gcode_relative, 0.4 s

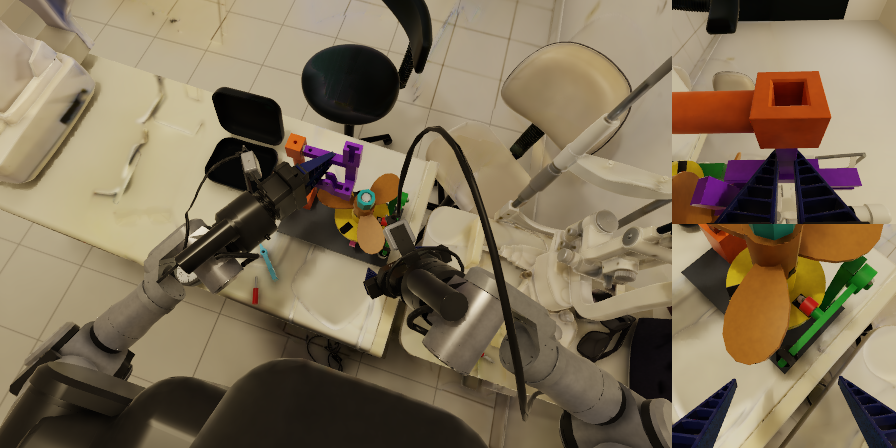R 354 -61 104, 42 37 -83, 68 -73 2, 103. L 471 111 226, 89 -46 0, 0 0 100, 16. Camera 163 0 786, 32 10 -94, 31 -95 0

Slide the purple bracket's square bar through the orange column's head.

T1 G91 G1 X0.0 Y0.0 Z0.0 A0.0 B0.0 C0.0 S103.2
T2 G91 G1 X0.6 Y5.4 Z0.3 A0.0 B0.0 C0.0 S0.0
